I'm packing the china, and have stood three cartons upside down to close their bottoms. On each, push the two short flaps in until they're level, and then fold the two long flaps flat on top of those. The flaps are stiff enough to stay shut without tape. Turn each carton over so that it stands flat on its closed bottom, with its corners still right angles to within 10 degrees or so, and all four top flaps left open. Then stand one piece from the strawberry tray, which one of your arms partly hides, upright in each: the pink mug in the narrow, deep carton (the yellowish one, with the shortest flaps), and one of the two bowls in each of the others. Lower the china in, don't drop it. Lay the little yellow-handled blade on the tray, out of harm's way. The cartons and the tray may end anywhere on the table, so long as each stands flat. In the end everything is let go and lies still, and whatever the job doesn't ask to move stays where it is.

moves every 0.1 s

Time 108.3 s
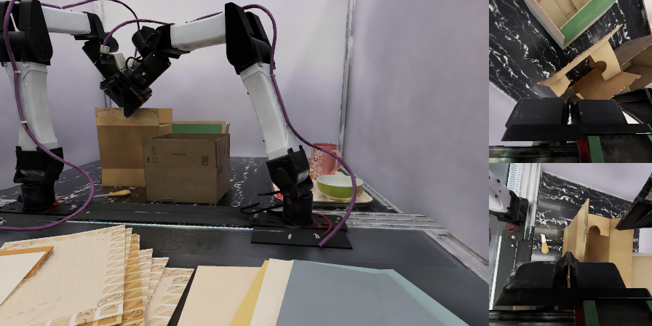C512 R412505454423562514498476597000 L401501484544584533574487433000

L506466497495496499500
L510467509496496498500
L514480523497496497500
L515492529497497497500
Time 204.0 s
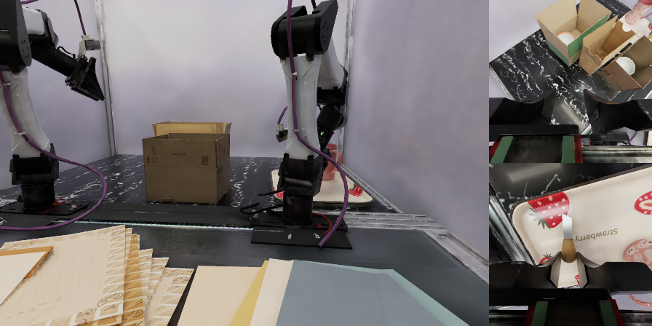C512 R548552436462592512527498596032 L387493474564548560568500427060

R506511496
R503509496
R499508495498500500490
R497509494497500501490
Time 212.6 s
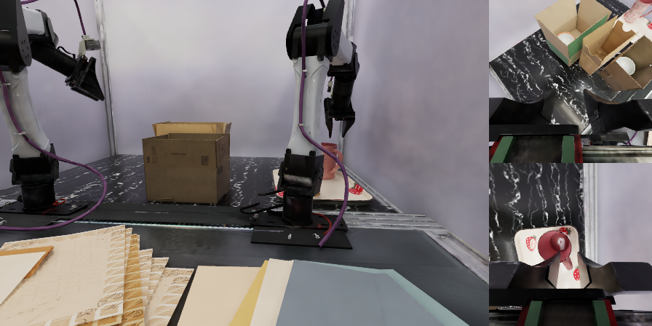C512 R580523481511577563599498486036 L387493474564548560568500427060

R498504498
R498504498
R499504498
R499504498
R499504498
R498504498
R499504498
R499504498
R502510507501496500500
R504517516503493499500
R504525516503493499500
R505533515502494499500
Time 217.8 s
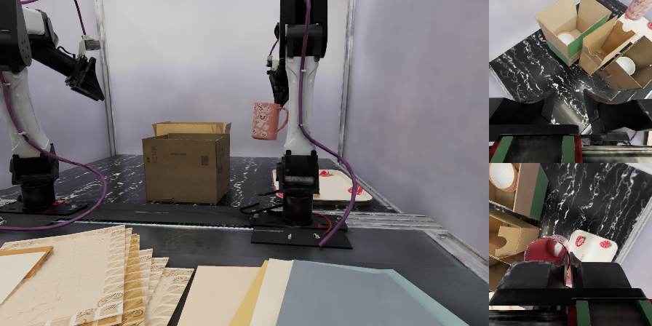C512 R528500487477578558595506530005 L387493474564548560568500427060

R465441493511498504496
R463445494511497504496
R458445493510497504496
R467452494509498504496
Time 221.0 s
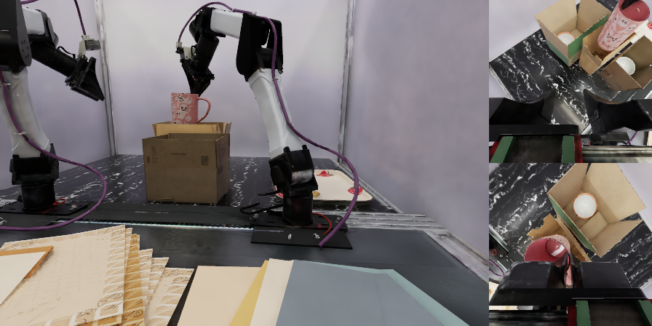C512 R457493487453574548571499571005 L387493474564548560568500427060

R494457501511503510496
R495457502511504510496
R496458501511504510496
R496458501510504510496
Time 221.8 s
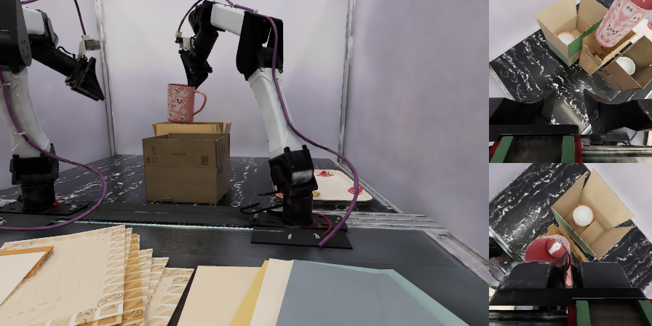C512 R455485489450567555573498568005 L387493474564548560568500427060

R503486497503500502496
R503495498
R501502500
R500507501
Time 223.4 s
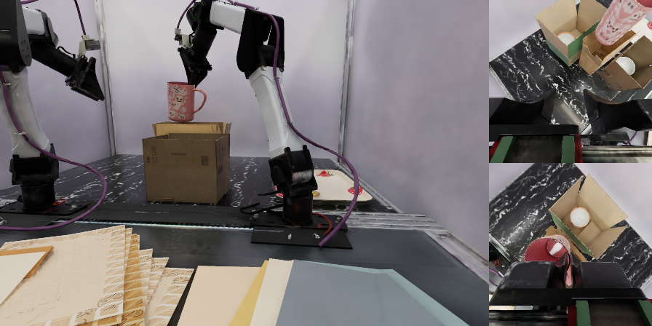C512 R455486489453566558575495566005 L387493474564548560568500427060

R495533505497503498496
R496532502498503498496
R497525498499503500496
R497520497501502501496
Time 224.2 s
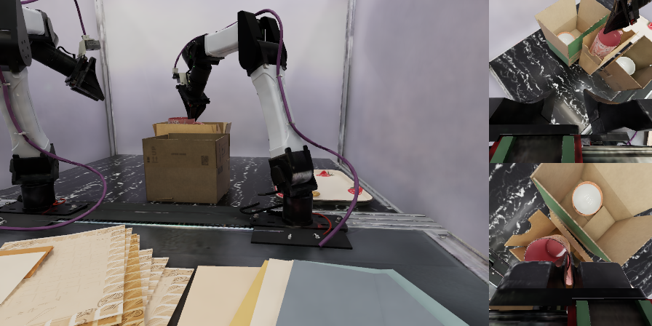C512 R454514490459575551575495566005 L387493474564548560568500427060

R498520500502502502496
R499521499502502502496
R499520499502502502496
R499507499503502503496
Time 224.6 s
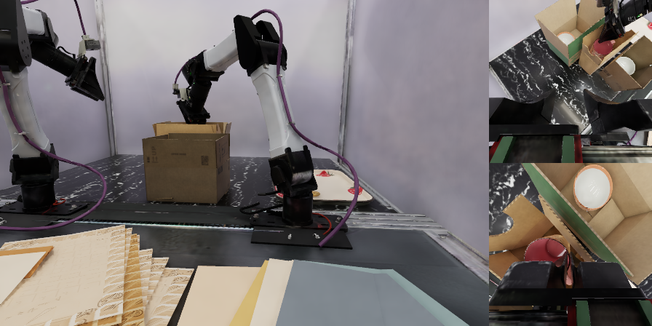C512 R454526489460577550575496566005 L387493474564548560568500427060

R498504499503502503496
R498502500503502503496
R499502499503502502496
R500504497
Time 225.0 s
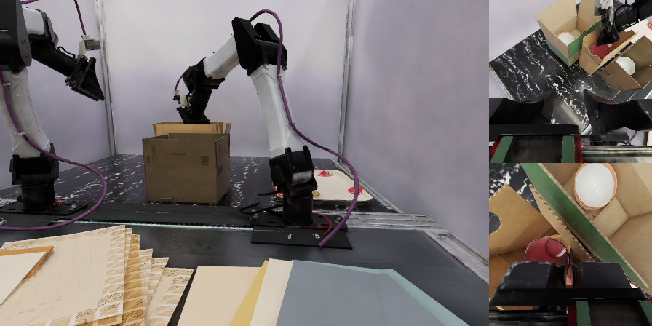C512 R454531490460576551575495566005 L387493474564548560568500427060

R501503496501502501496
R501502496
R501499496
R501499496500502501496
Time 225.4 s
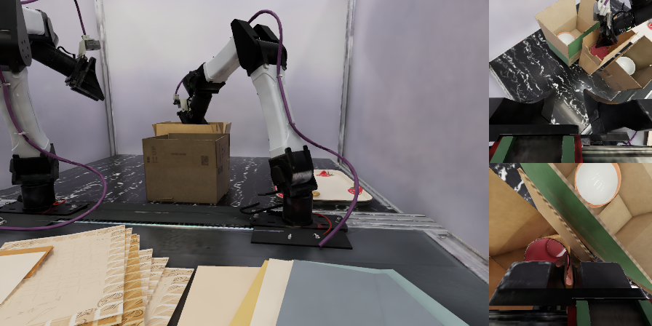C512 R454534490460576551575495566005 L387493474564548560568500427060

R501499496
R503502494499502499496
R504505493498502499496
R504506493498502499496
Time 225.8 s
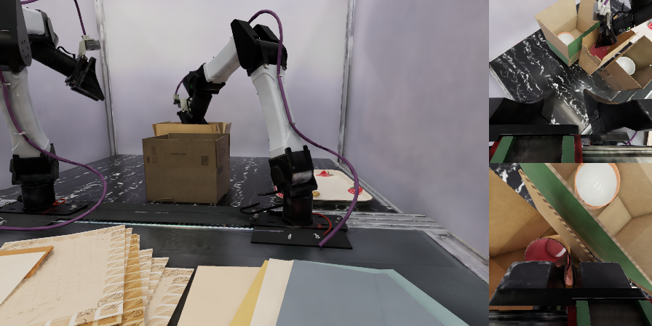C512 R454534490459575552575495566005 L387493474564548560568500427060

R504505492498502499496
R504505492498502498496
R504505492497502498517
R504505492497502498517
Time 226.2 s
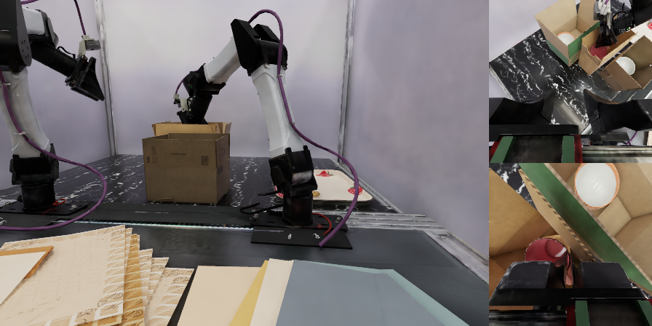C512 R453534491458574553575496566013 L387493474564548560568500427060

R504506492497502498515
R506507491496502497500
R507507492497501497500
R507507494497501496500
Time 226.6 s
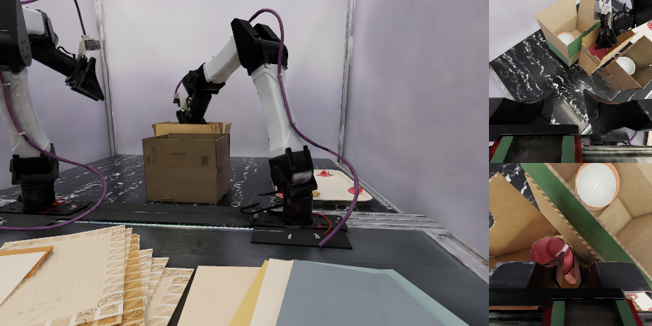C512 R453533490459574553576496565021 L387493474564548560568500427060

R507507494497501496500
R505507495497500497500
R504506495497500498500
R502506495497499499500
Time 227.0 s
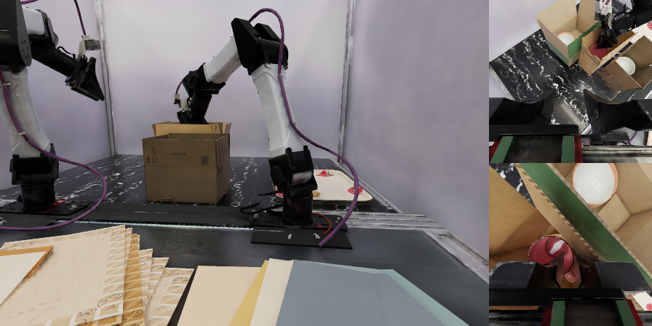C512 R454534490461575553577495564021 L387493474564548560568500427060

R501505496497499499500
R501504497
R500503497
R499502499
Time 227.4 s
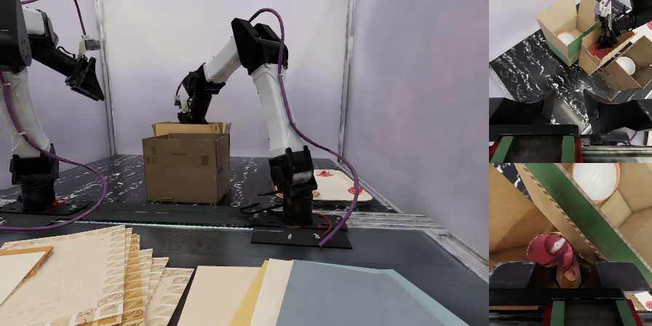C512 R455535489462576552577495564021 L387493474564548560568500427060

R498501500
R498501500
R498501500
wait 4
R502494498499499499500
R504487496497499498500
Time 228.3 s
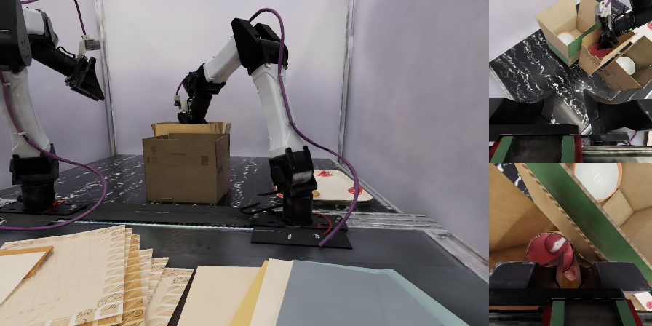C512 R455535488462577551576496564021 L387493474564548560568500427060

R505476496497500498500
R505466498
R503454501
R503446502
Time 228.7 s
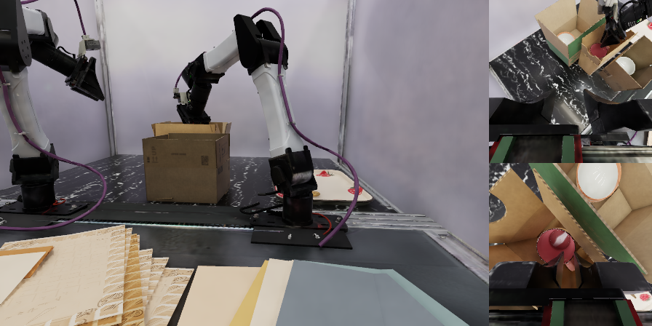C512 R455526486461579547575498566021 L387493474564548560568500427060

R502436503505501502500
R502432504507501503500
R510437498509501504500
R517437493511501505500
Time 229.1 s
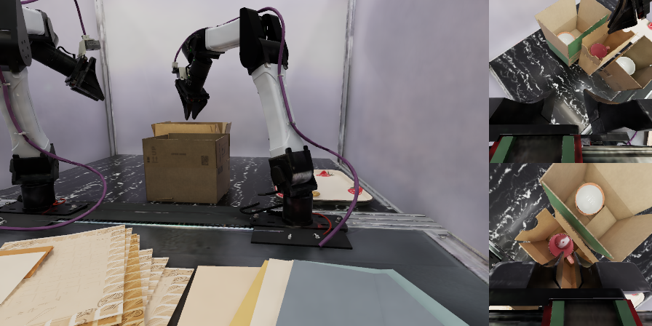C512 R454509487457575550575498566021 L387493474564548560568500427060

R530442485512502506500
R539439480514503507500
R534454486512503505500
R523473497509503502500
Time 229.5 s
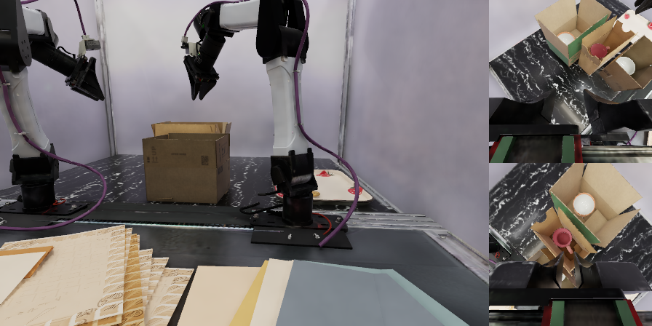C512 R462490478451566557575499566021 L387493474564548560568500427060

R509493506505502499500
R504508511502501497500
R503509511502501497500
R504509511502502496500
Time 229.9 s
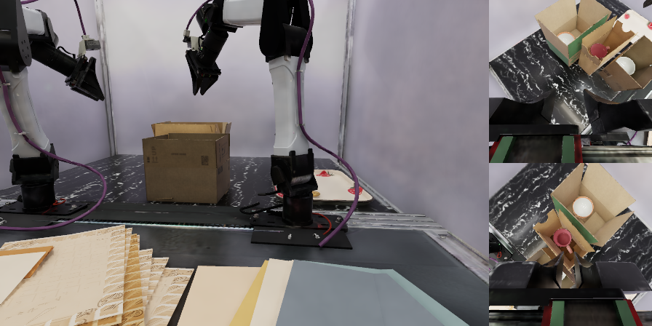C512 R463489478450565558575498566021 L387493474564548560568500427060

R503508511502502497500
R502504510503502498500
R502500508503502499500
R501495506503501500500
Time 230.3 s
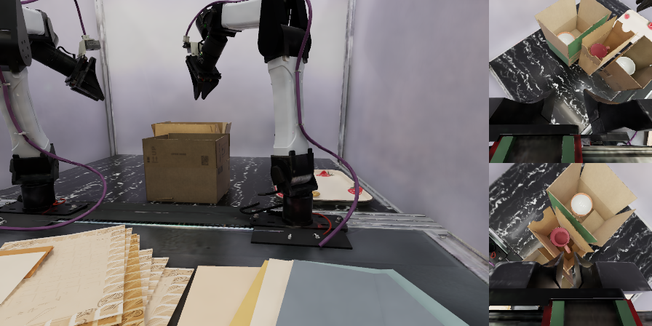C512 R463491479453566558575496566021 L387493474564548560568500427060

R500494504
R500495502
R499496501
R499496500
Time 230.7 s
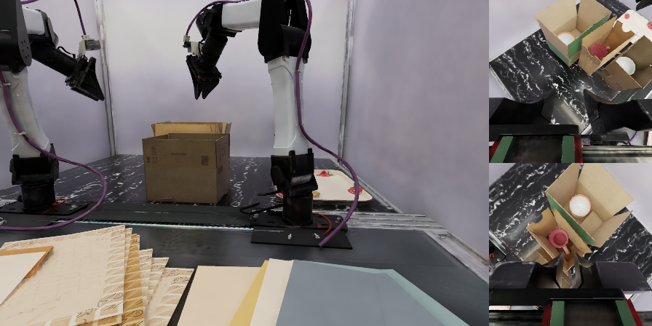C512 R464491480453566559576495565021 L387493474564548560568500427060

R499496500
R499497500
R499497500
R499496500
R499496500
R500497499
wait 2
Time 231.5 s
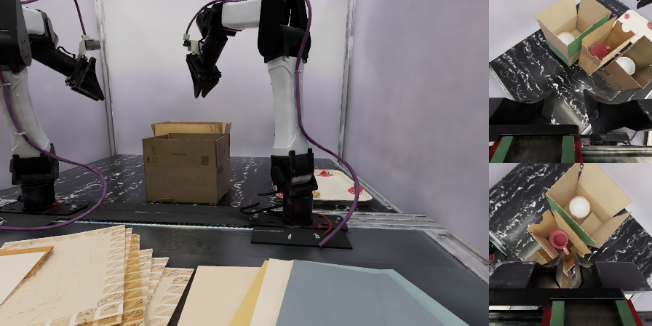C512 R463490481453565560576495565021 L387493474564548560568500427060

hold
hold
hold
hold
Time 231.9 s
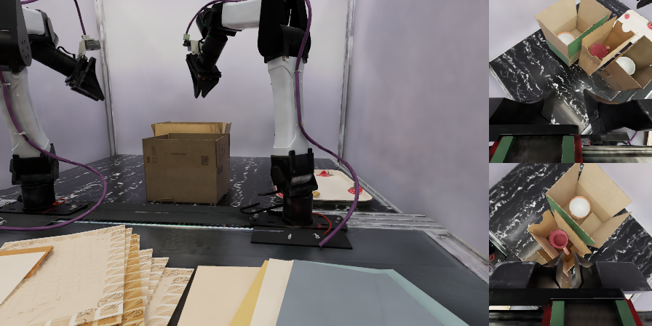C512 R463490481453565560576495565021 L387493474564548560568500427060

hold
hold
hold
hold
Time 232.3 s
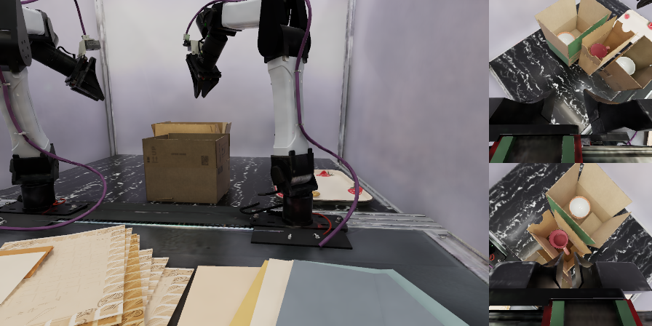C512 R463490481453565560576495565021 L387493474564548560568500427060

hold
hold
hold
hold
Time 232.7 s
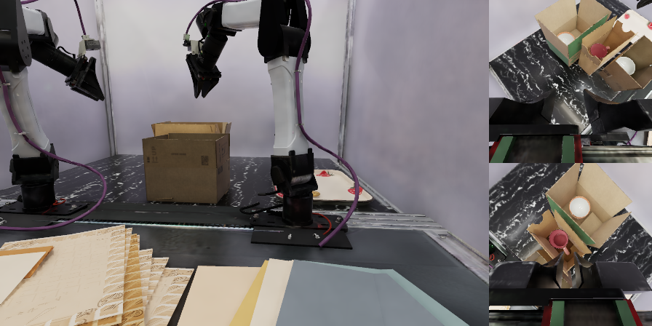C512 R463490481453565560576495565021 L387493474564548560568500427060

done
